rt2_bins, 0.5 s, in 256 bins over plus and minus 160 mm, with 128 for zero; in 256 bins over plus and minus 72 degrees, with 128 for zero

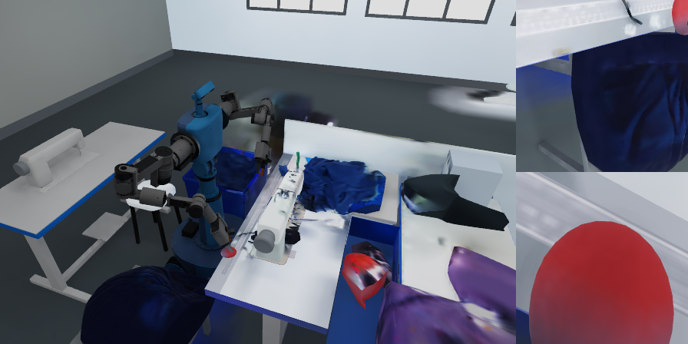R 364 -460 55, 42 11 -90, 46 -88 11, 68. L 370 -66 218, 9 -69 -72, -10 -73 68, 55. Camera 870 -1473 1241, -28 78 -56, 94 34 0

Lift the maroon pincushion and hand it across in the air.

0 127 125 126 133 127 127 1 126 127 131 125 133 128 47
